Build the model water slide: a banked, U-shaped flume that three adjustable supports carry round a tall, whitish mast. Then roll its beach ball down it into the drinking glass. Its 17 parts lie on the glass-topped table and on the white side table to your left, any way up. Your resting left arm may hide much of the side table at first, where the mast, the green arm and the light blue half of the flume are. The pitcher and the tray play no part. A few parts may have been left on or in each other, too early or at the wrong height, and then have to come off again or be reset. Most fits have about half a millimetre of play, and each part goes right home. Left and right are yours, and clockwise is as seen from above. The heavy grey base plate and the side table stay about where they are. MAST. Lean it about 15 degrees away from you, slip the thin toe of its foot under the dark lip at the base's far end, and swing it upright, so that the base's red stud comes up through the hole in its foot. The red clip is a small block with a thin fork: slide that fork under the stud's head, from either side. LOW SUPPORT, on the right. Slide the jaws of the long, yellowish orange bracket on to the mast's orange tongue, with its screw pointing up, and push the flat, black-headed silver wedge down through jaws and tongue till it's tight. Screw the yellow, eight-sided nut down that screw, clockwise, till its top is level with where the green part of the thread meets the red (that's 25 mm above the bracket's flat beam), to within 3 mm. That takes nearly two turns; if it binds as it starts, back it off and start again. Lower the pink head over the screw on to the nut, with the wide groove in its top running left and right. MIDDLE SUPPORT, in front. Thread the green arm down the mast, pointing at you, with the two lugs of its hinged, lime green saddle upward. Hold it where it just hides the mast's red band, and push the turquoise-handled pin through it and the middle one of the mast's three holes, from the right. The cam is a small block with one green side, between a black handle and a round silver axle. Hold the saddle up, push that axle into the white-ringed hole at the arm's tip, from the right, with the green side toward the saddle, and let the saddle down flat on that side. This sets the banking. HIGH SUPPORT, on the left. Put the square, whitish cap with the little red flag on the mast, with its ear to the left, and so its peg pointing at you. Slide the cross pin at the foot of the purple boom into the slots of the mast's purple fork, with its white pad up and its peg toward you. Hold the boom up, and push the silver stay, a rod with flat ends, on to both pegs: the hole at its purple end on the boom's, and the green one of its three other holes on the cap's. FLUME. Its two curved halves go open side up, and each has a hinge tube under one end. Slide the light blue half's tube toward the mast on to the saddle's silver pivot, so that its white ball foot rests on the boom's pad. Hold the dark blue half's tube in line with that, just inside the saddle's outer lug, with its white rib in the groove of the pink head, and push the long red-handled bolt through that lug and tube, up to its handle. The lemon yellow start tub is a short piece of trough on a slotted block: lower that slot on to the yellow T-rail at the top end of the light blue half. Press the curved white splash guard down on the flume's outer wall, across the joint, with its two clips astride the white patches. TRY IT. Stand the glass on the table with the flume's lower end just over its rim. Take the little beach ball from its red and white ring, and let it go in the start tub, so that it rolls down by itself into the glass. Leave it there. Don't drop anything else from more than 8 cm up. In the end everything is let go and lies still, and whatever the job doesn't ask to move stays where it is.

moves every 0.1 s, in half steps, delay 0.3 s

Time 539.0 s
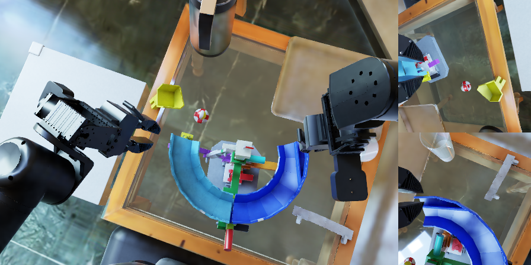C578 R555717289501600497400501492012e586590255 L474715295544590507547471583020e402651218

L496552545496480502500
L497558542496480500500
L504560538498482496500
Re506508495 L506564533498484496500
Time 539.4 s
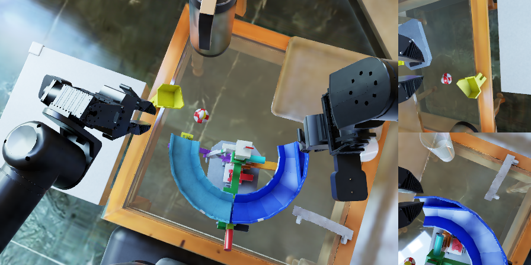C578 R555717289501600497400501492012e586590255 L471725307539591511532475591020e407653225

Re506508495 L507560526498486496500e515504533
L506538517498492496500e501500529
L500532513499494498500
L504532516499492498500
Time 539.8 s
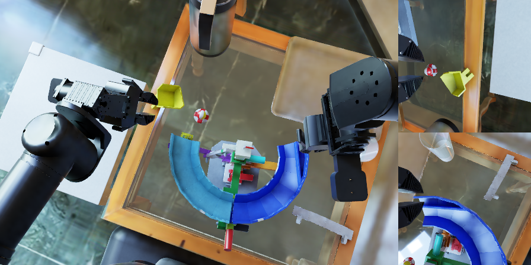C578 R555717288501600497400501492012e586591255 L472736313540590515521475594020e412655229

L505532511499494498500
L505524511499496498500
L502520508499496498500e497498520
L505514509e492496520
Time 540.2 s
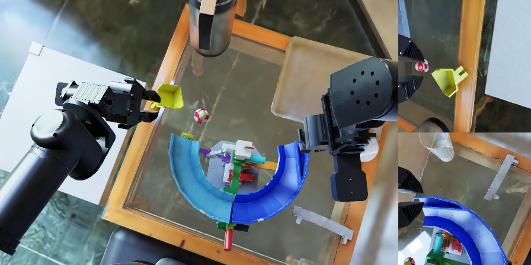C578 R555717289501600497400501493012e587591255 L473743316541590517516475595020e414656234

L498514505500498500500
L501514506
L503514505499496498500
L505512506
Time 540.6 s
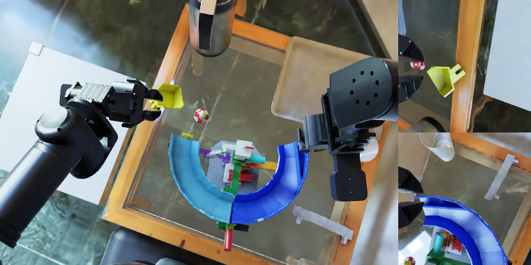C578 R555717289501600497400501492012e586591255 L474747318542589518513474596020e414656237

L502508504e497498511
L501502502e493496508
hold
hold
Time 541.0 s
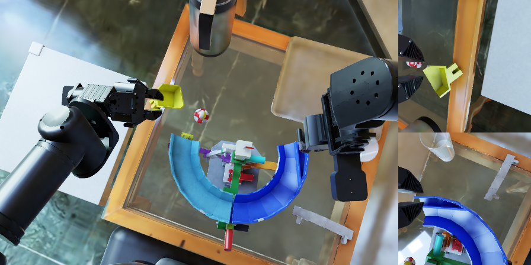C578 R555717289501600497400501492012e587591255 L474750319542589519510474596020e416656238

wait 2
R489504510503502501500e500508500
R465510536511510503500e496528497
R434516568519520506500e493552495
R419516587522532509500e488572490
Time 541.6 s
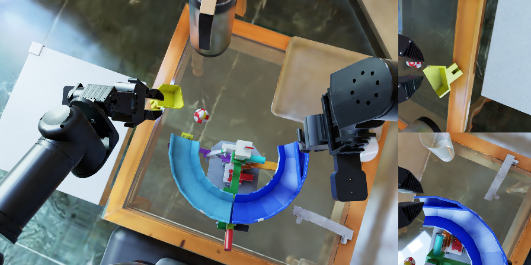C578 R555718289501600497400501493012e586592254 L474750319542589519511475596020e415655239

R421516592523544510500e485582483
R444514583519552511500e484584477
R472514564511556508500e483582471
R497516542504556507500e484572470
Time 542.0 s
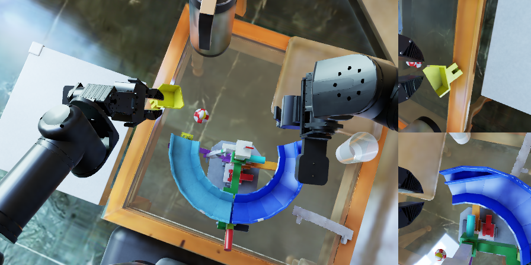C578 R543720304499599511401498511012e585603253 L474750319542589519510475596020e415655239

R508518520498548505500e488556472
R510514506497530504500e493534481
R501506502499512503500e498512492
hold
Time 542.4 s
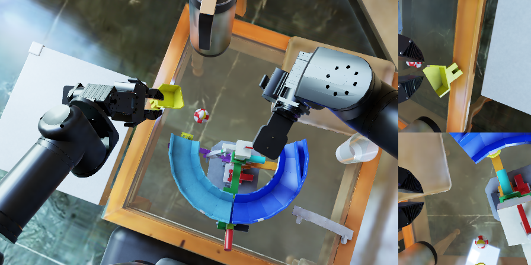C578 R540723316502598518412493548012e582617248 L474750319542589519510475596020e415655239

hold
hold
hold
R496498505503502501500e500502500
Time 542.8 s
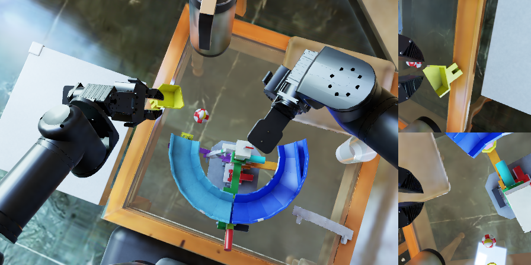C578 R541725316502598517417492556012e581621245 L474750319542589519510475596020e415655239

R489492517506508504500e496508497
R478486532508516507500e490516494
R472478546511526512500e485524492
R465470559514536515500e479530490
R473464561516544519500e477536485
R483462558514552522500e474540480
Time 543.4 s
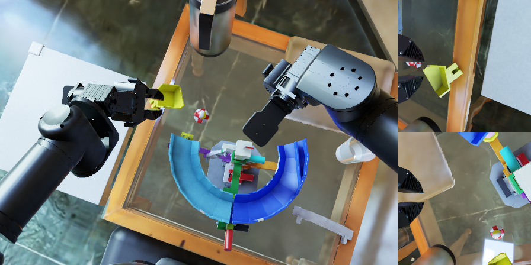C578 R539723321501598522424487563012e580623244 L474750319542589519511475596020e415655239

R506466551510560524500e472542476
R526472541508566525500e470544473
R551484521504574525500e472546467
R569496498499578528500e472546463
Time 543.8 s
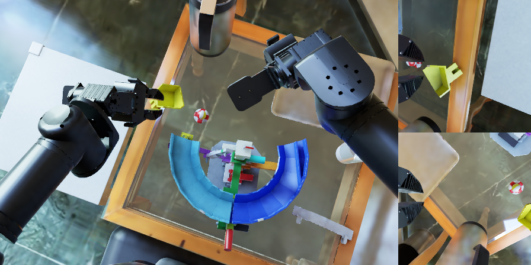C578 R538716334499595532453472584012e576630241 L474750319542589519511475596020e415655239

R583512473494580528500e472544458
R593528450491582527500e473542456
R592540426487582527500e473538456
R587548408484578526500e474534455
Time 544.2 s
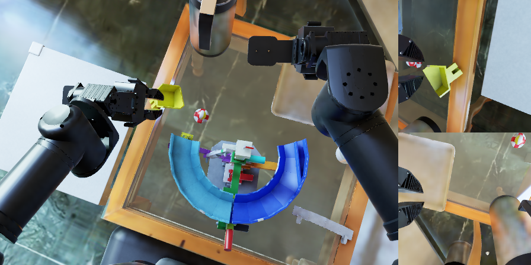C578 R553713336501594533509467594012e571639234 L474750319542589519511475596020e415655239

R578552397483574524500e475530456
R564552393483566520500e476526458
R549548398484556517500e481522463
R533540411488546515500e484518468
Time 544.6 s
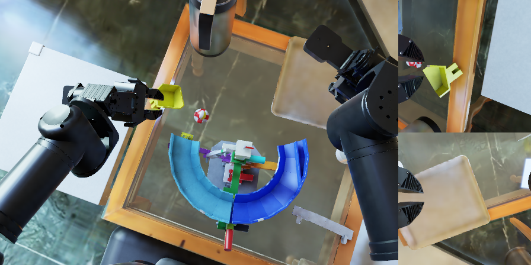C578 R574722319501598522565483574012e566646225 L474750319542589519511475596020e415655239

R522528433492536511500e487512475
R507516461495520507500e490508485
R496506488499506503500e494504496
R492502502
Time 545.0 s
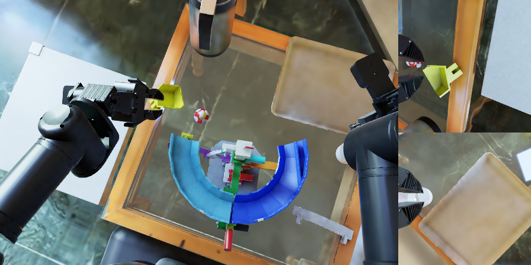C578 R585731299497599512590497544012e563650218 L474750319542589519511475596020e415655239

R490500503
R491500505
R491500505
R490500503
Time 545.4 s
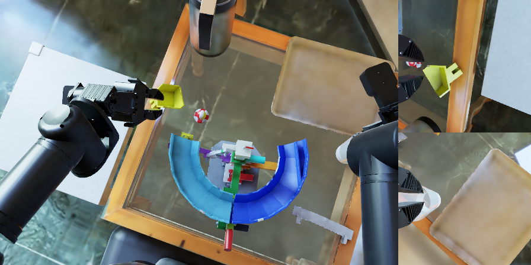C578 R586732296496599510592499538012e563651216 L474750319542589519511475596020e415655239

R495500503
hold
hold
hold
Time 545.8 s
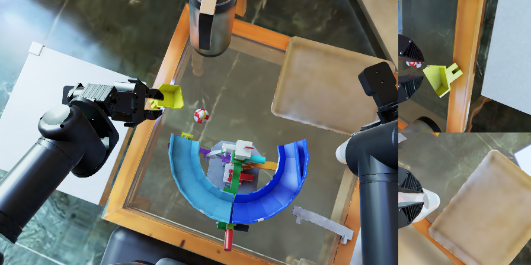C578 R585732296496599511592500539012e562651216 L474750319542589519511475596020e415655239

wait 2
R504510495497498499540
R509518491494494496540
R514522488491494496540
R519520488491494496540
R521520489493494495531e525488510
